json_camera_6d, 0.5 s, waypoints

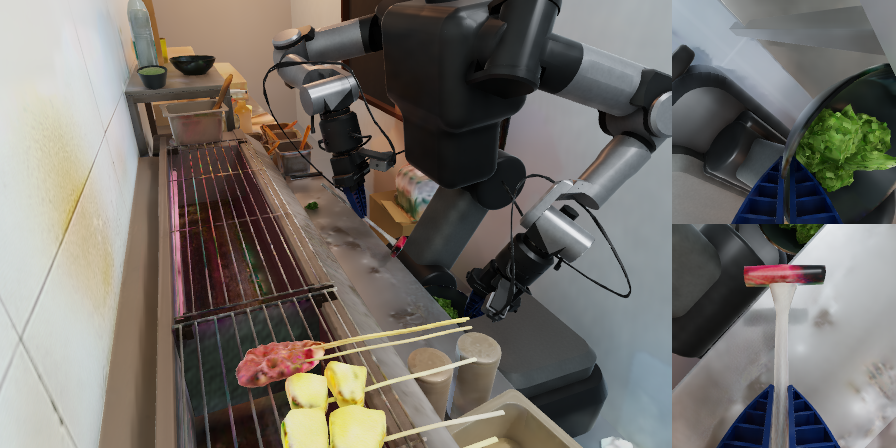R 61 -29 1018, 28 90 33, -47 43 -77, 9. L 305 204 959, -41 71 58, -83 -55 7, 3. Camera 583, -1 -88 -48
{"right": {"position": [0.061, -0.029, 1.018], "rotation": [0.838, -0.062, -0.542, -0.469, 0.426, -0.774], "gripper": 0.009}, "left": {"position": [0.305, 0.204, 0.959], "rotation": [-0.368, 0.449, -0.814, -0.833, -0.548, 0.074], "gripper": 0.003}}

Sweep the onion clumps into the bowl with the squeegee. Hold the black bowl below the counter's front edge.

{"right": {"position": [-0.010, -0.093, 1.135], "rotation": [0.763, -0.011, -0.647, -0.592, 0.391, -0.705], "gripper": 0.000}, "left": {"position": [0.305, 0.204, 0.959], "rotation": [-0.368, 0.448, -0.815, -0.833, -0.549, 0.074], "gripper": 0.000}}
